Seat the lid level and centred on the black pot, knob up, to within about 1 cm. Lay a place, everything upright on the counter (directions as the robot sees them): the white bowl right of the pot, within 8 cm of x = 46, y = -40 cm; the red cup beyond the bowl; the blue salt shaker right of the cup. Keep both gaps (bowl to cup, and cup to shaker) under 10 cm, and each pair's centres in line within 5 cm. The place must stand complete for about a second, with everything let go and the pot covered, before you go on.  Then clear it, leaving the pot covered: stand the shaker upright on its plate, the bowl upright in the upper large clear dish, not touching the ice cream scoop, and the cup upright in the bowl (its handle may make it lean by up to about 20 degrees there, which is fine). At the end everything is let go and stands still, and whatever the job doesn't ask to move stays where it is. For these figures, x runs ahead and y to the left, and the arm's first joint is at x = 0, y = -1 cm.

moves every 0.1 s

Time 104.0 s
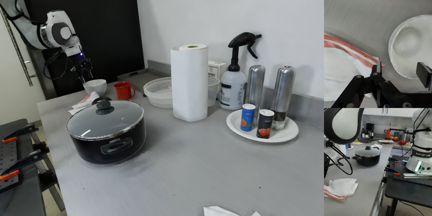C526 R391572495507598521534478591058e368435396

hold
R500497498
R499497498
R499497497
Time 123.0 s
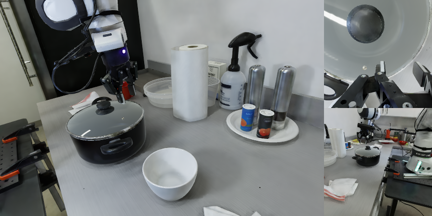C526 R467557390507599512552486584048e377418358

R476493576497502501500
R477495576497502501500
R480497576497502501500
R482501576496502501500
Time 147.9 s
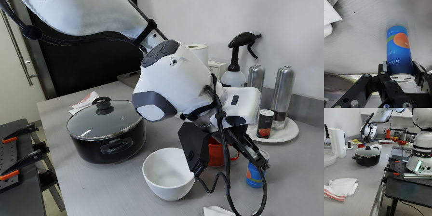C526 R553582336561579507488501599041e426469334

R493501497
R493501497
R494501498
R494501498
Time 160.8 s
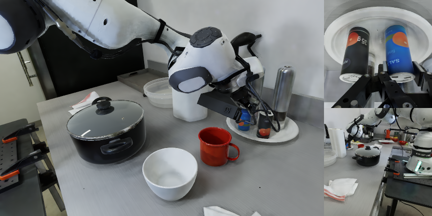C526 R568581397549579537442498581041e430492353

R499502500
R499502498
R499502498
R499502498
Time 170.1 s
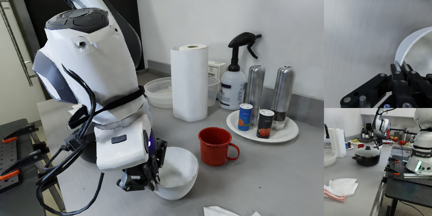C526 R491583323514598517561478576006e407436337

R497460502
R495465502
R494470502
R492476502
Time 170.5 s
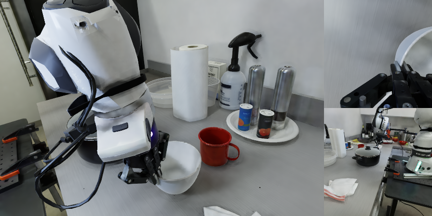C526 R492579323515597517561478576006e405434338

R491479502
R491479502
R491479502
R493480502
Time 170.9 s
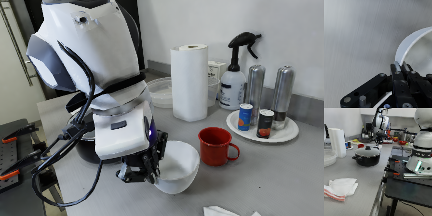C526 R491578323513598517561479576006e404433338

R495482502
R498486502
R499491501
R501497500
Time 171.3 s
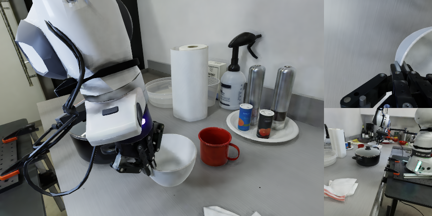C526 R489573324514598517562478576006e401430339

R501501499
R502503499
R503504499
R503503499
R503503499
R503503499
R503503499
R503503499
R503503499
R504502499
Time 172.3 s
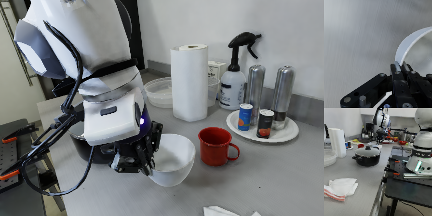C526 R489574324513598517562478576006e401430339

R504501499
R504501499
R503500499
hold
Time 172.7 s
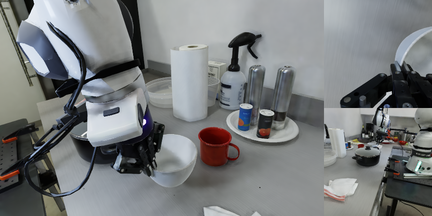C526 R490574324514598517562478576006e401431339

hold
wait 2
R501491505
R502482510
R506467528
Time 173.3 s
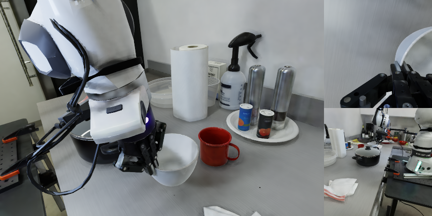C526 R491573324514598516561479576006e401430340

R507453545501502500495
R505444565502503501495
R502439576502503501495
R494443581502503501495
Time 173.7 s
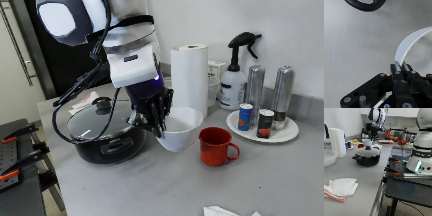C526 R496559342515598515562479576006e395426345

R486448581502504501495
R475458580502504502495
R466466578501505502495
R457476577501505502495
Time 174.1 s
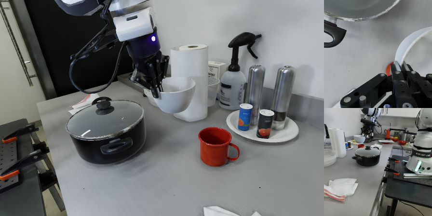C526 R495549365516598515564478574006e387421350

R451482577501505501495
R447489577501505501495
R447494577501505500495
R449500577501505499495
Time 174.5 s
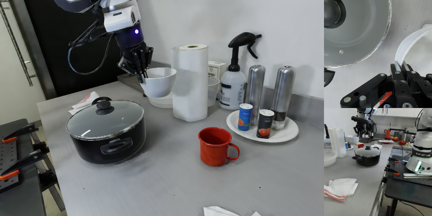C526 R481546393514598514567480571006e379418354

R452504577501505499495
R461507578501505499495
R470510579501505499495
R488513581501505499495
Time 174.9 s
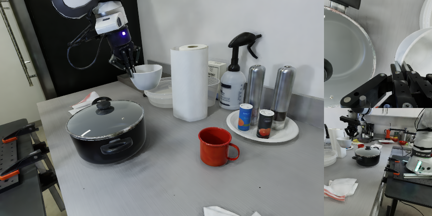C526 R469548418515598514570479568006e378419360

R504517583501505499495
R523521584501505500495
R537525584500504500495
R547532580500504500495
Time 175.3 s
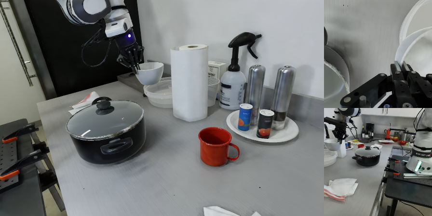C526 R472552442517597515572477565006e384426372

R552539577499504501495
R547547564499503501495
R541553552499503501495
R529552535
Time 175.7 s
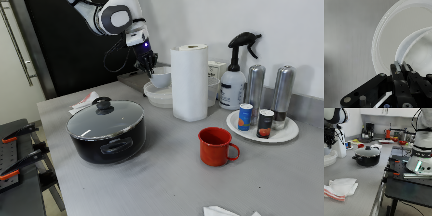C526 R483562458518597514573477564006e394440384

R518547522
R510536513
R505525509
R504516507
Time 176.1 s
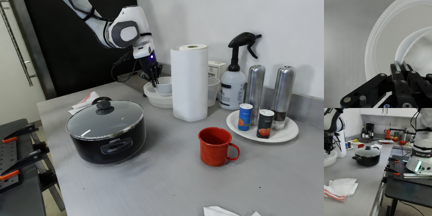C526 R486577462517598512574479564006e399451391

R503511506
R502508505
R501507505
R500506504
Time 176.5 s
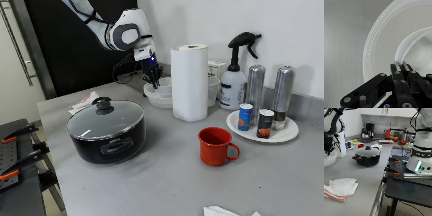C526 R487578463518598512574479564006e400453391

R500505503
R499505503
R499505503
R499505502
R499505502
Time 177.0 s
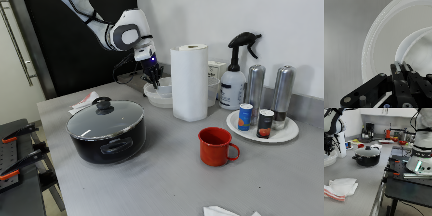C526 R487578463518598513574478563006e400453391

R499505501
R499505501
R498504501
R498504500
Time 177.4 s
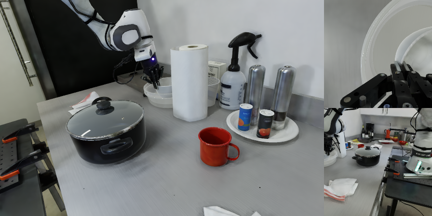C526 R487578463518598514575478562006e400453392

R499502500500500501531
R500499500500500501531
R498489499500499501529
R496478497500499500520
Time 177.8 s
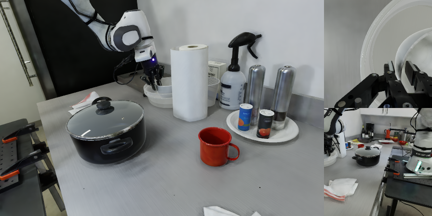C526 R488579464517597514575478562029e401453391

R494465492500499501512
R490454486
R486452464498496502512
R481454441496494503512
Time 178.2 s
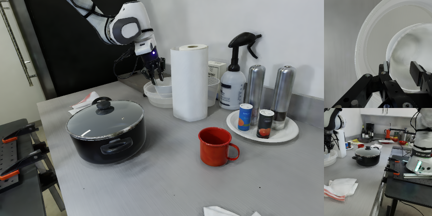C526 R489570463519597516574476562043e399449389

R479463416495492504509
R478471400495490505500
R479478393495488505500
R480482393495487505500
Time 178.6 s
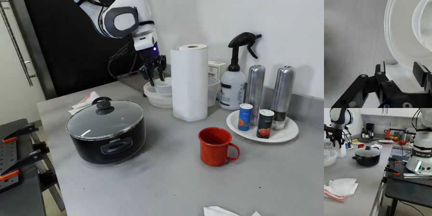C526 R491565441516598513570480568049e398439379

R486485398496485505500
R491487403496485505500
R501489408496484505500
R509491411496484505500
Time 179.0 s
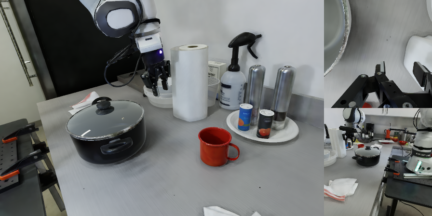C526 R495564408511599510560485579049e399434366

R518492417496484505500
R526493421497484505500
R534492425497484505500
R541495428497484505500
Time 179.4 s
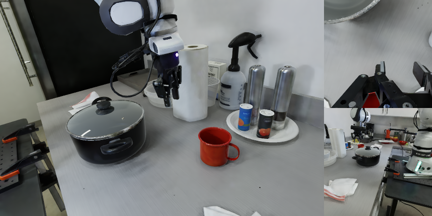C526 R505563383508599507549490587049e404435357

R545498429497485505500
R547501429496486505500
R545504434497488505500
R542506438497490504500
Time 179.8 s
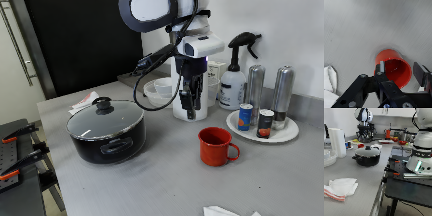C526 R518563364505600506540493591049e411441351

R533509453497492504500
R525510465497493503500
R514511481498495503500
R507511491498496503500
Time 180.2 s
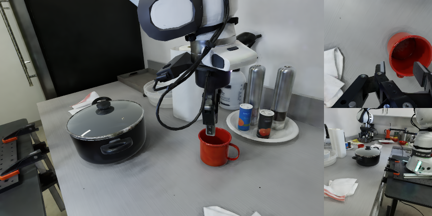C526 R527567351503600505535494593049e418449347

R501505496498497503500
R498500497498497502500
R497495497498497502500
R496492497498498502500
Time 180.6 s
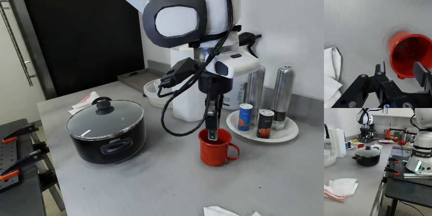C526 R529571351503600505534495594049e420453347

R495492497498498502500
R495493497498498502500
R495494496498498502500
R495494496
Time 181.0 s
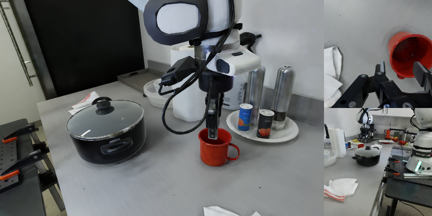C526 R528570351502600504533496594049e419452347

R496495497
R497496498
R497497499
R497498499
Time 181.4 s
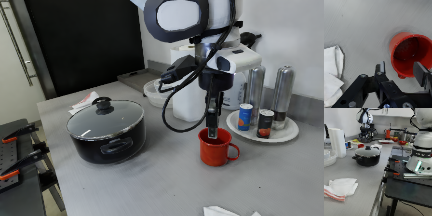C526 R528569350501600503533496594049e419452348

R497499499
R497500499
R497500499
R497500499
R498500500
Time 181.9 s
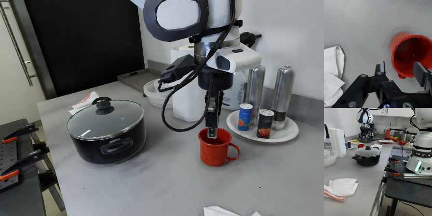C526 R528569350501600503532497595049e419452348

hold
hold
hold
hold
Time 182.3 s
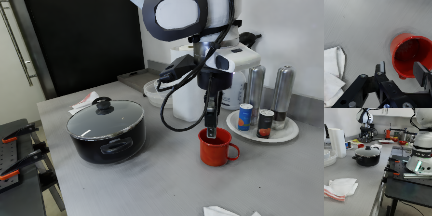C526 R527569350500600503532497595049e419452348

hold
R501510501
R501519501
R502530501
R505539502
R507540502
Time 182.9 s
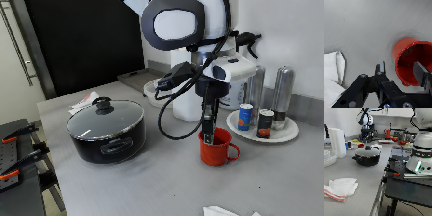C526 R525574350499600503533498595049e420453348

R509537503
R510528503
R511521504
R512513504502500498460
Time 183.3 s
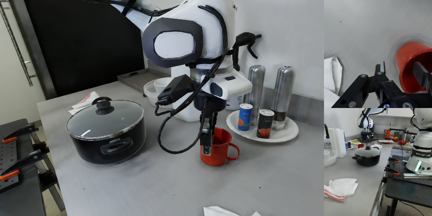C526 R524581350499600502532498595047e422456348

R513509504502500498460
R513508504502500498460
R513507504502500498464
R513508504502500498473
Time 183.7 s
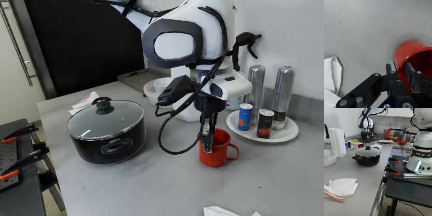C526 R525582350500600502532498595014e422457348

R512508504502500498481
R511508503502500499491
R508508502
R504508501
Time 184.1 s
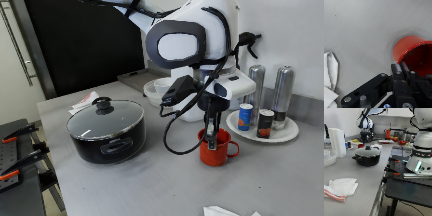C526 R528582350501600503532497595004e422458348

R501507501
R499507501
R498507501
R497507501
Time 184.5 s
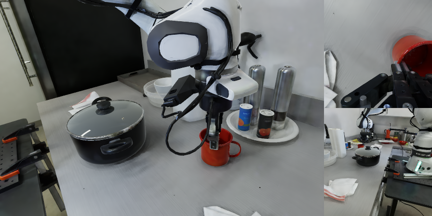C526 R529582351502600503532496595004e423459348

R496507501
R496498501
R496488500
R496479500
R496470501
R496467500
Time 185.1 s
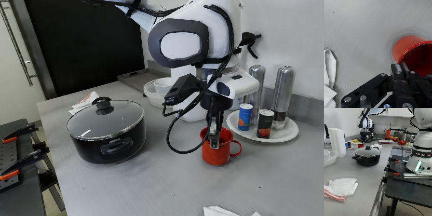C526 R529580351502600504532496595004e423459348

R495465500
R493470500
R492476499
R491481499
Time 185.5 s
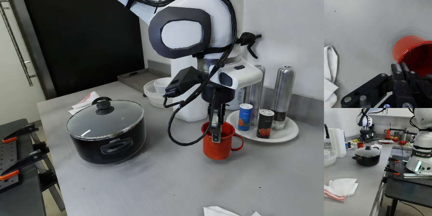C526 R530576351502600504532496595004e422457348

R491484499
R491484499
R492485499
R492488499
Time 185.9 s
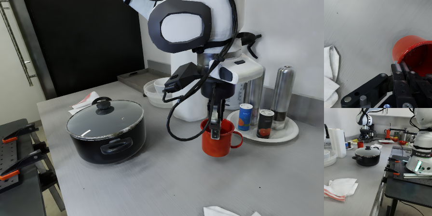C526 R529573351501600504532496595004e421455348

R493494498
R495499498
R497502499
R500503500
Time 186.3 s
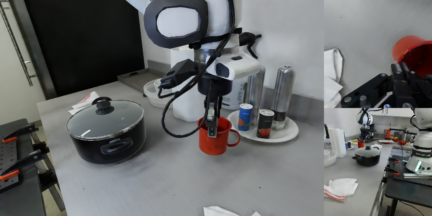C526 R527572351500600504532496595004e420453347

R502502500
R504501501
R504500501
R504501500
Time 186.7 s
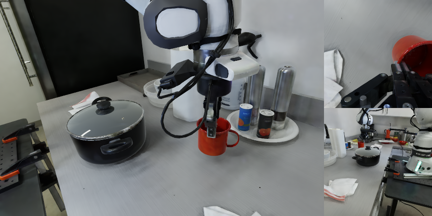C526 R527572351500600504532497595004e420453348

R504501500
R504501500
R503501500
R503501500
